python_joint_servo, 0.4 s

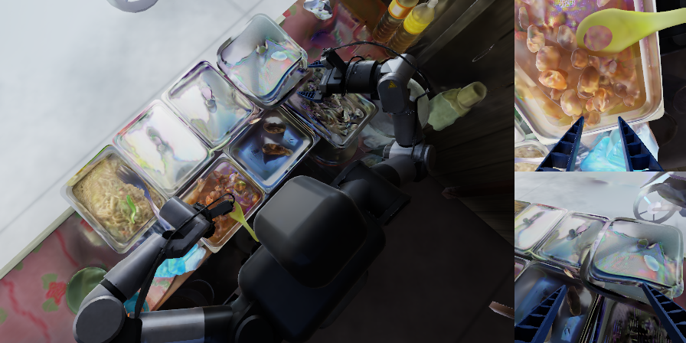R joints 16 -51 -58 -122 88 -79 67, 341 -422 289, 76 29 -58, 37 -93 1, 101. L joints 71 153 73 -130 -87 -59 -67, 267 163 123, -1 0 -100, -96 27 1, 42. Camera 147 15 1049, 12 -12 -98, -72 -70 0
right.servo_j([0.274, -0.891, -1.011, -2.131, 1.535, -1.374, 1.164])
right.gripper.move(0.101)
left.servo_j([1.235, 2.672, 1.273, -2.271, -1.517, -1.028, -1.173])
left.gripper.move(0.042)

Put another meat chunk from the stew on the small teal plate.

left.servo_j([1.275, 2.712, 1.244, -2.253, -1.584, -0.991, -1.208])
left.gripper.move(0.043)
